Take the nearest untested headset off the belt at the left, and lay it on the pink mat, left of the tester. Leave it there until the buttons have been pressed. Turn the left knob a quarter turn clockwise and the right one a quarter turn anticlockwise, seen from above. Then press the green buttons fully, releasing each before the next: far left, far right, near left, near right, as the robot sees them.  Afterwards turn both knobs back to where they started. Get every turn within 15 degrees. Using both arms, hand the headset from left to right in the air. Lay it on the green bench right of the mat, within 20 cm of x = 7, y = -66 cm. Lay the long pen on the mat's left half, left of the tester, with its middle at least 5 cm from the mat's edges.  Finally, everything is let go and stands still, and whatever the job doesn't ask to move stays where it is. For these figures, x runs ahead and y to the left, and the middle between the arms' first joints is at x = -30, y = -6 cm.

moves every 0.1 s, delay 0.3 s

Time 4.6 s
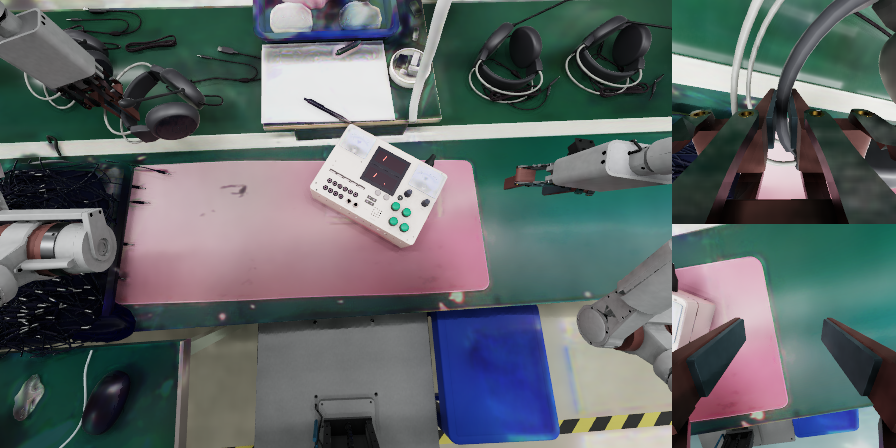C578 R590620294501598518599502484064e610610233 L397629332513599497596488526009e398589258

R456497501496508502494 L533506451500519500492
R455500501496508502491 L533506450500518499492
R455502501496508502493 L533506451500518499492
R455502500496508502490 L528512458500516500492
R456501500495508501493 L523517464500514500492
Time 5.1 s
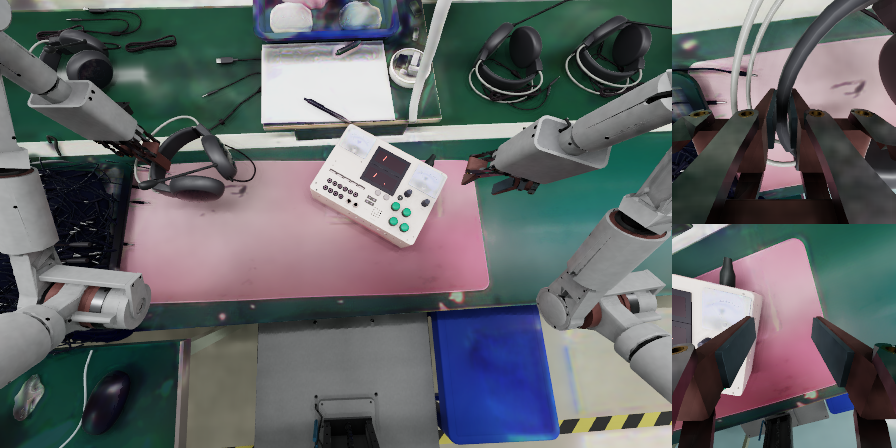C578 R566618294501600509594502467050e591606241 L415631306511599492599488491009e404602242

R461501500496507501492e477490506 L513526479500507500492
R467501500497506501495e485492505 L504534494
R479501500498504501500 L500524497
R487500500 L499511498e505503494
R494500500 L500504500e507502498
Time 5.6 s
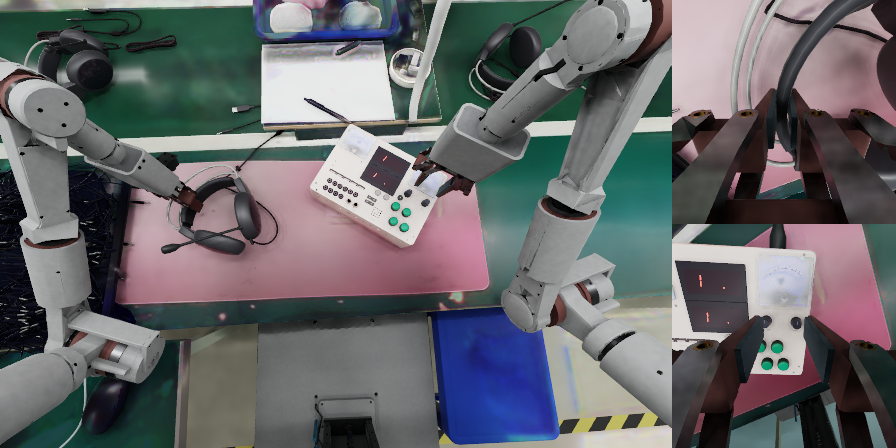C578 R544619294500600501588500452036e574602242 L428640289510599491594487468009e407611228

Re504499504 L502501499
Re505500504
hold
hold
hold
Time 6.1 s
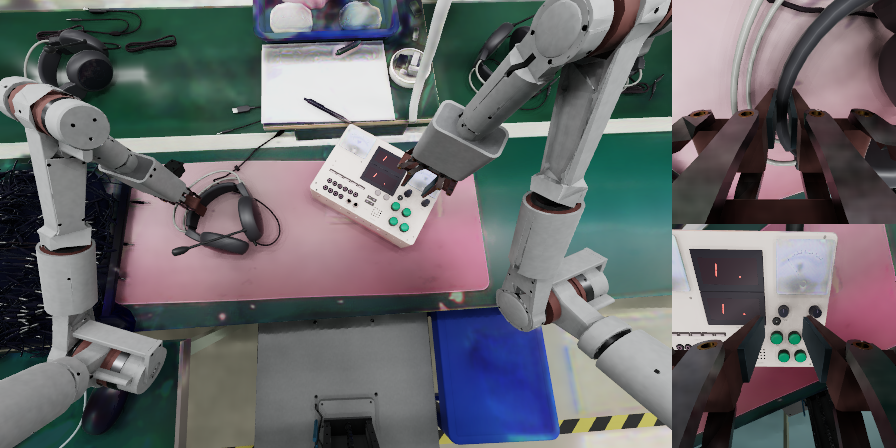C578 R539619294499600500587501450035e572600242 L427645288509599490594488469009e407612224

R500504500 L500500500500501500521
R501507501 L500500500500501500521
R501513501499501500493 L500499501500500500517
R501517502499501500493e513505499 L500498501
R501518501500500500495e516506499 L498490501
R502518501 L498481502
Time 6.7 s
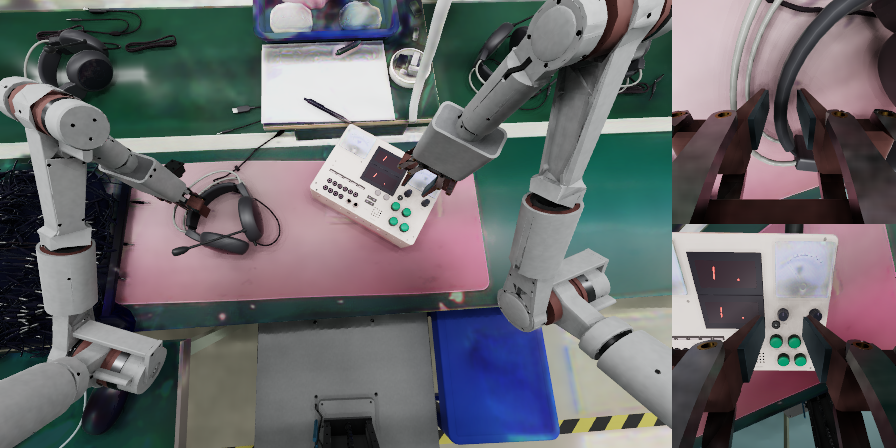C578 R539621294499600500587501450034e573601242 L427645288509599490594488468028e407612225

R501513499 L497467504500500500518e512492521
R501508499 L496456506500500500518e515489529
R500505499500500500472 L498462507501500499540
R500502499500500500472e510500506 L498470506501500500534
R500501500500500499485e509499507 L499484503500500500522
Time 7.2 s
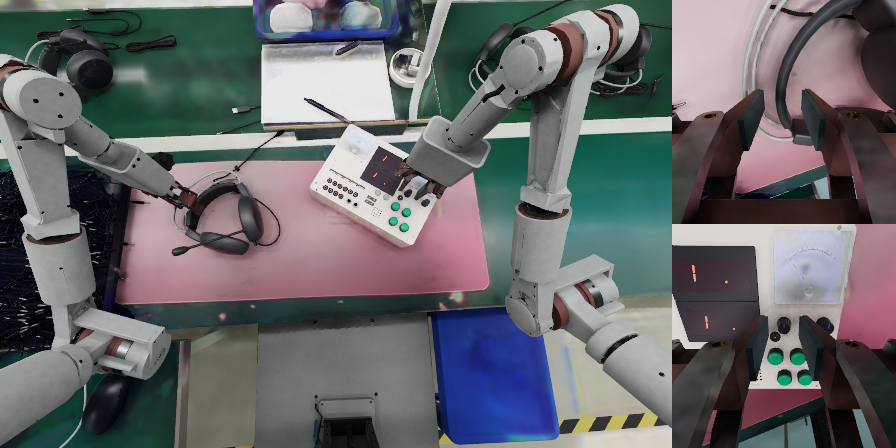C578 R539629295499600500587501450028e577604240 L426635288509599489594488468040e409610230

R502501501500500499488 L501496502501500500506
R500500500499500500488
R500500500500500500488
hold
hold
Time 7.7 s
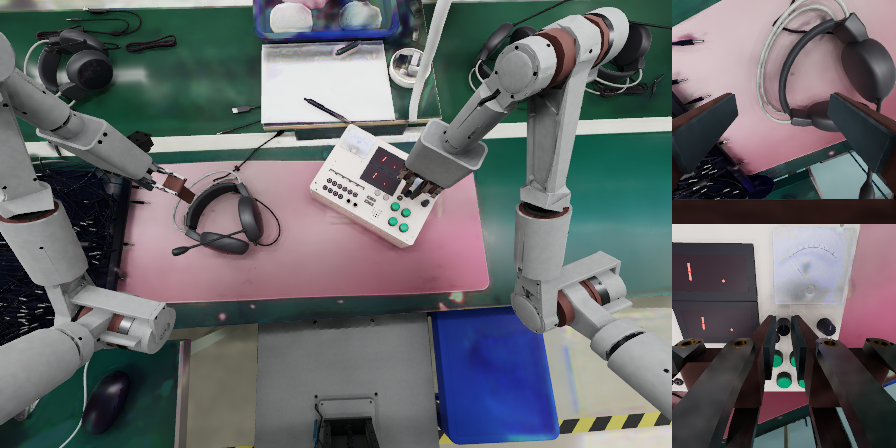C578 R539630295499600500587500450013e580604241 L425625290510599490594488468078e412606238

hold
R500500500500511500490
R500500500500522500490
R499500499500536500490
R499500499500547501490
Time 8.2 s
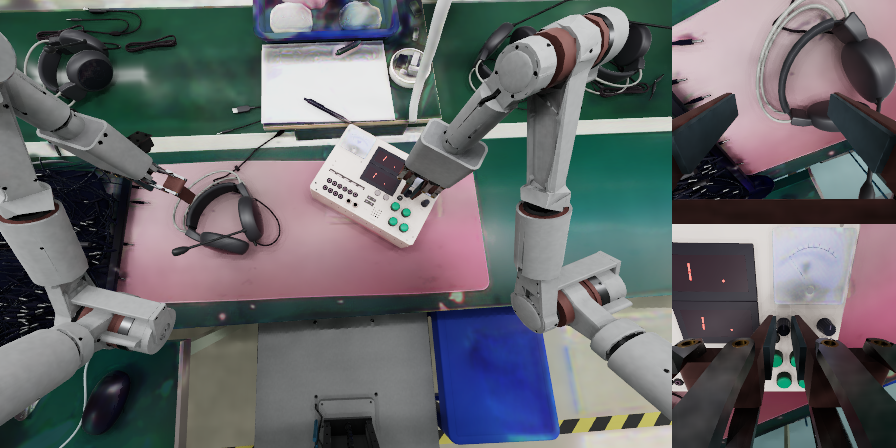C578 R539630295499600500585500447014e579604240 L425625290510599490594488468078e412606238

R499500499500549501490e484499490
R498500499500549501490e486498492
R499500500500549500490
R499500499500549500490
R499500499500536501490e493498496
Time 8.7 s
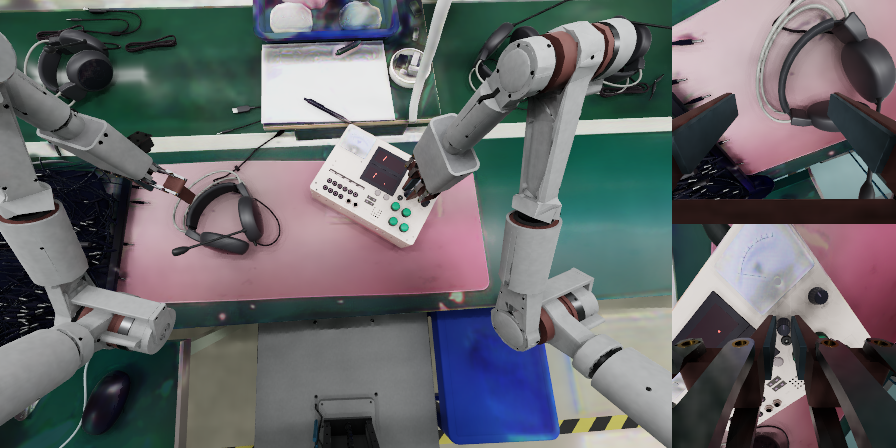C578 R539630295500600500520500402014e570603235 L425625290510599490594488468078e412606238

R498500499500524501490e504501502
R501500501500512500514
R500500500500503500514
R500500501500502500512e509502505
Re510502506
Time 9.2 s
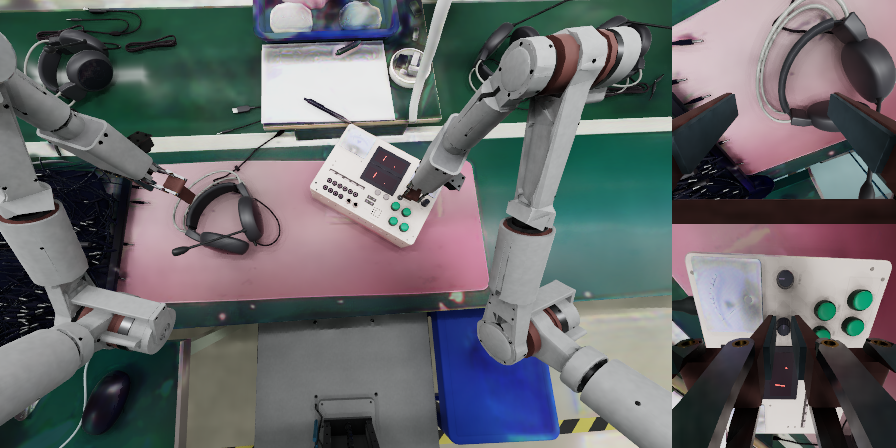C578 R539630294499600500452499412014e564602231 L425625290510599490594488468078e412606238

R502500501
hold
hold
hold
hold
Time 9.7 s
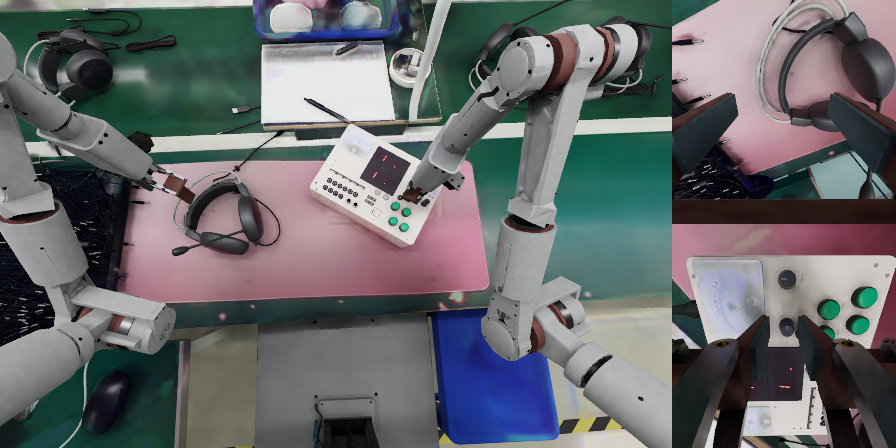C578 R540630295500600500449500414026e566603232 L425625290510599490594488468078e412606238

hold
hold
R504499497
R509498494
R514499491e521508502
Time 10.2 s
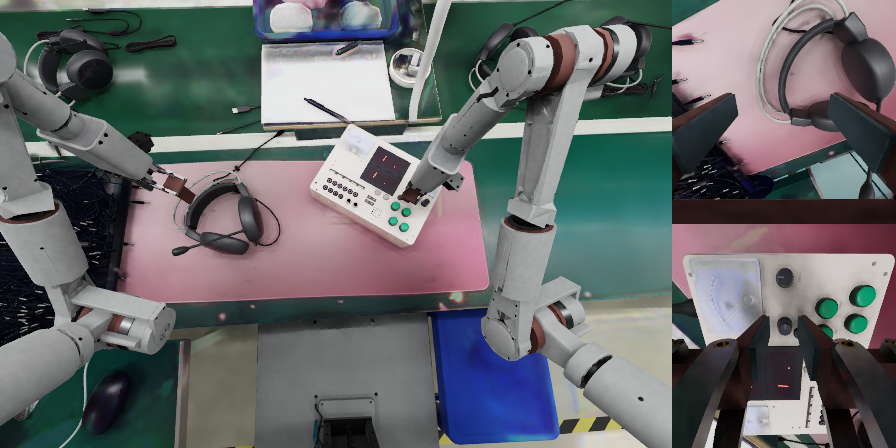C578 R539630295499600500449499414026e567603232 L425625290510599490594488468078e412606238

R517500489e526510501
R517502492
R511503494
R506502496500499500474
R502500498500499500474e512502505
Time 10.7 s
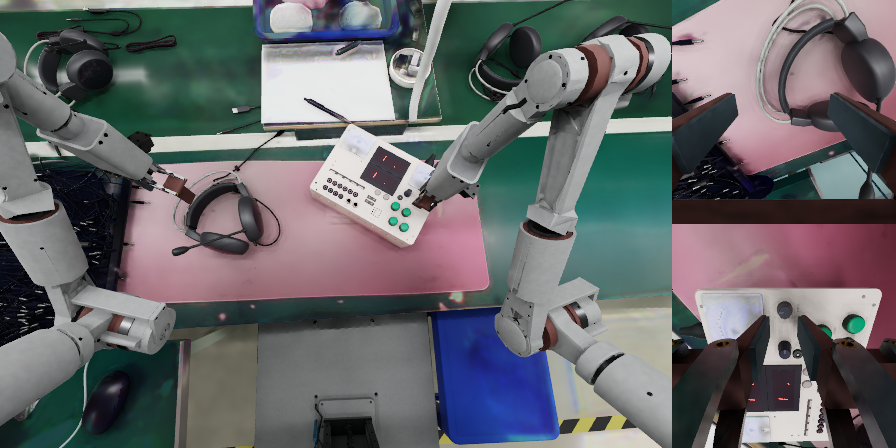C578 R546630291499600500449499414026e574606232 L425625290510599490594488468078e412606238

R501500500500500500486e510501506
R502501501500500499487
R500500500500500499487
hold
hold
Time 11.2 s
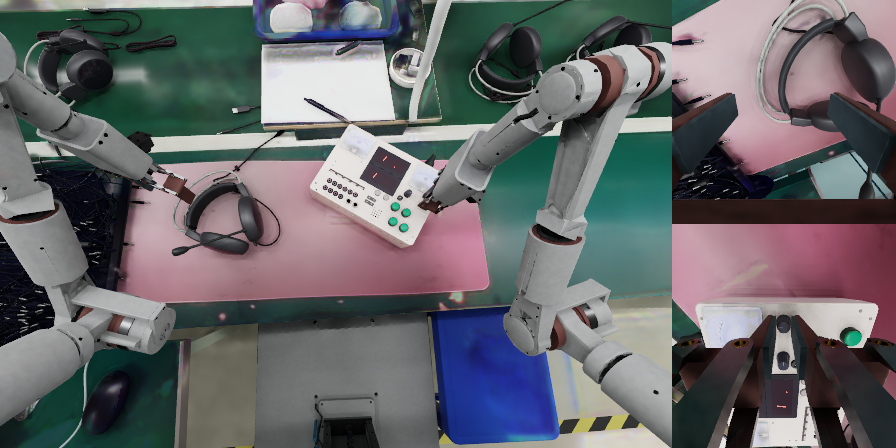C578 R547630289499600500450499413014e578607232 L425625290510599490594488468078e412606238

R500500500500489500490
R500500500500478500490
R501500500500465500490
R501500500500453500490
R502500501501451499490
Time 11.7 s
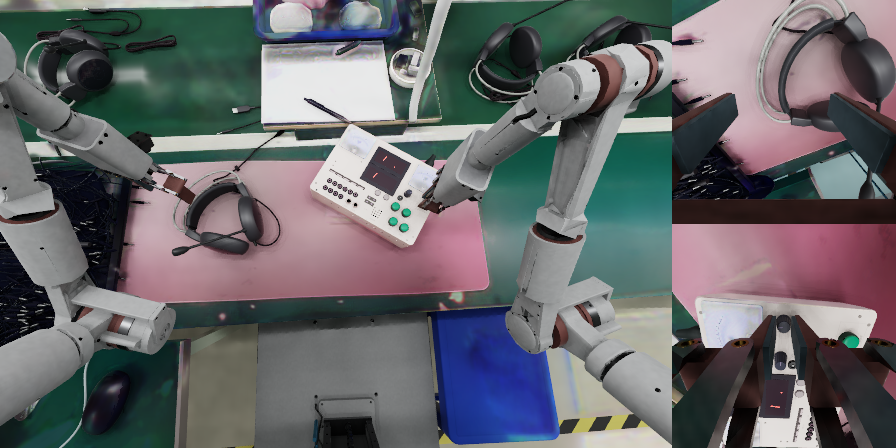C578 R547630289499600500461499408014e580607234 L425625290510599490594488468078e412606238

R503500502501451499490
R503501501500451499490
R503501501500451499490
R503500501501464499490
R502500502501477499490
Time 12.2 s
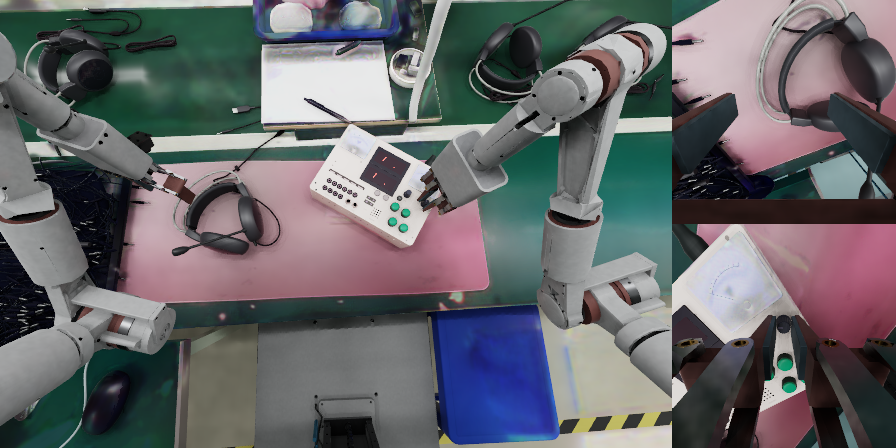C578 R547630289499600499550500413014e593606242 L425625290510599490594488468078e412606238

R501500501500487499514
R501500501500496500514
R500500500500499500511
hold
hold
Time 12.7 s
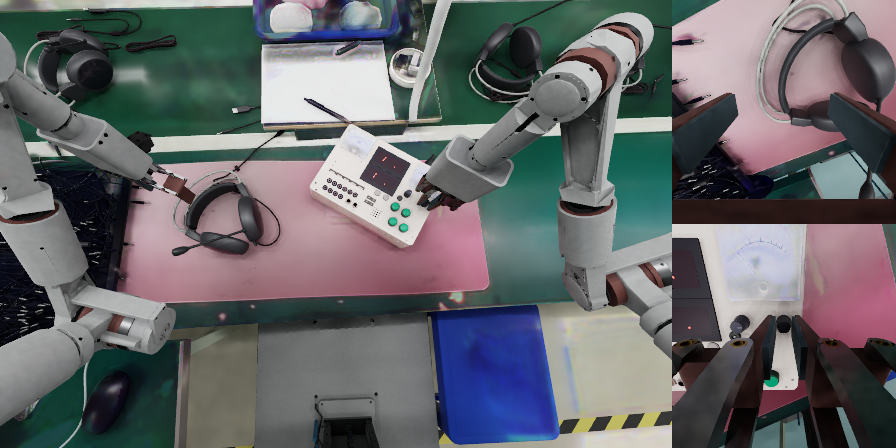C578 R547630289499600500586500449019e602603249 L425625290510599490594488468078e412606238

hold
R500493500
R500486500
R487487500500500500490
R474490498500500500490
R466496496500500500484
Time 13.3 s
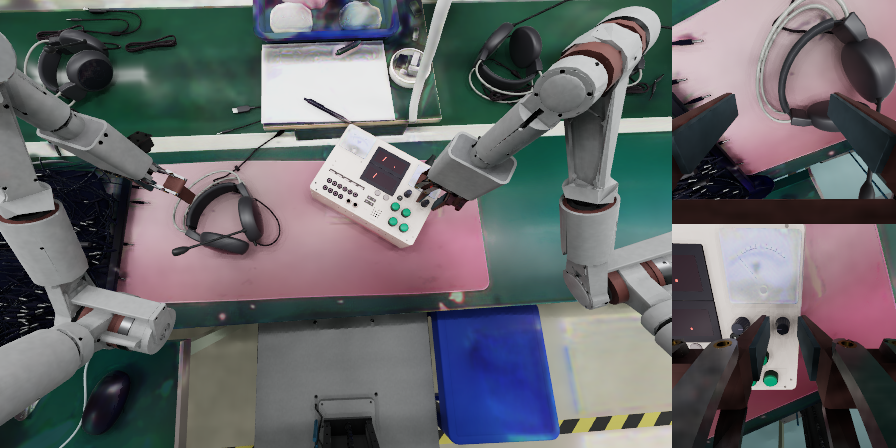C578 R548628290500600500586500450025e601603249 L425625290510599490594488468078e412606238

R463502496500500500489
R477511497500500500490
R492518499
R499513499
R500506498
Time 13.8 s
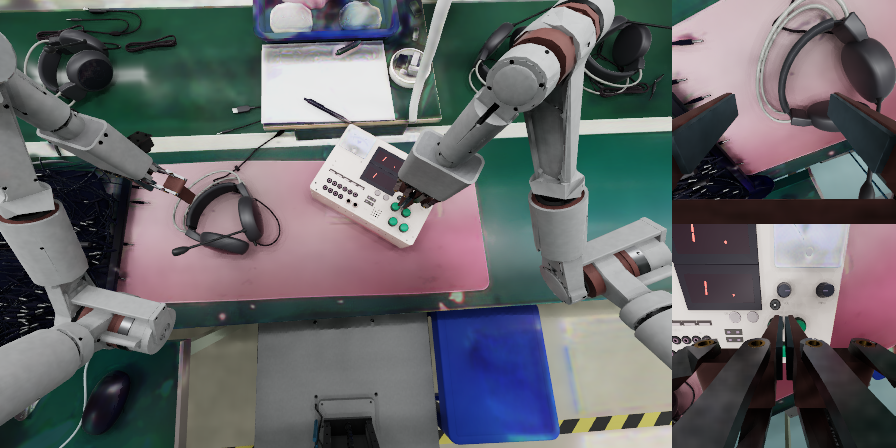C578 R534626288499600500586500449001e590600251 L425625290510599490594488468078e412606238

R500503499
hold
hold
hold
R500495500
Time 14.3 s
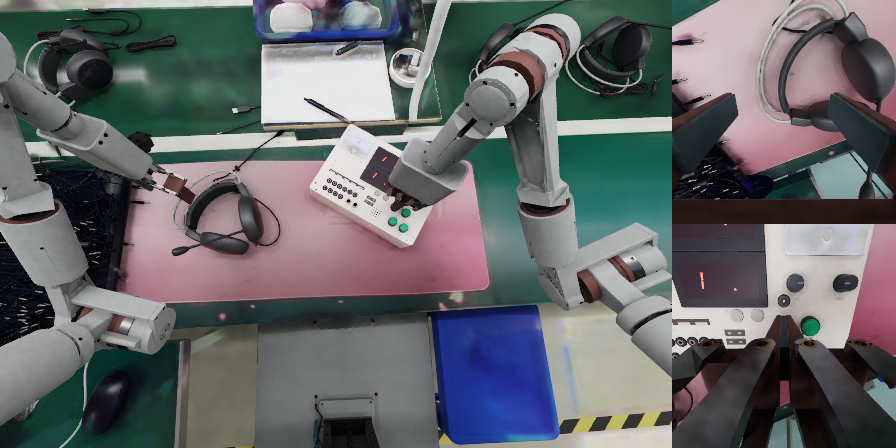C578 R532630288499600500586501449000e590602249 L425625290510599490594488468078e412606238

R500490499
R505492496
R510495494
R512499493
R512504493
R507507496
R502508498
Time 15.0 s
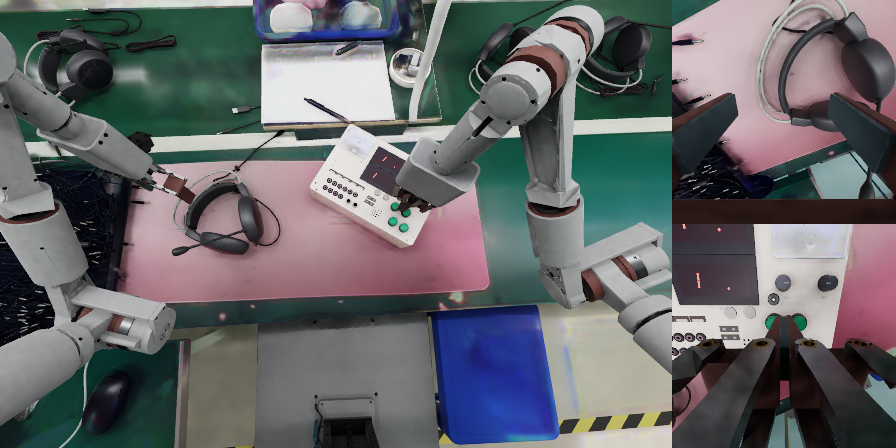C578 R535627286500600500586500449000e591602250 L425625290510599490594488468078e412606238

R501506499
R500504499
R500502499
hold
hold
